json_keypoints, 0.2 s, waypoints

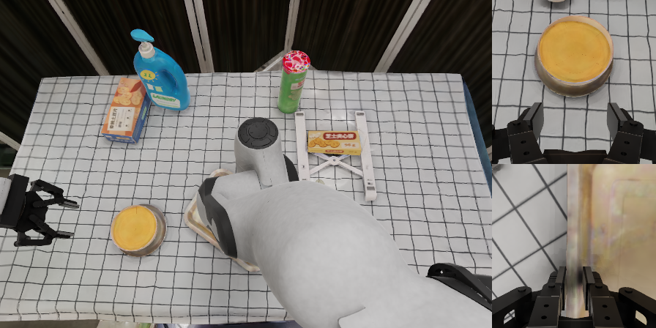R 478 0 44, 1 0 -100, -87 49 -1, 14. L 335 410 154, 5 -50 -87, -100 -10 0, 55. Camera 227 -13 839, 38 5 -92, 10 -100 -2
{"right": {"points": [477.6, -0.1, 164.5, 493.2, -8.4, 44.6, 463.4, 8.3, 44.4]}, "left": {"points": [329.6, 469.7, 258.3, 298.1, 406.4, 154.3, 372.6, 413.8, 154.2]}}

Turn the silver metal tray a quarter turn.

{"right": {"points": [482.4, 16.1, 163.4, 492.4, 12.6, 43.4, 473.5, 19.8, 43.4]}, "left": {"points": [329.6, 469.9, 258.2, 298.0, 406.6, 154.2, 372.7, 414.0, 154.1]}}
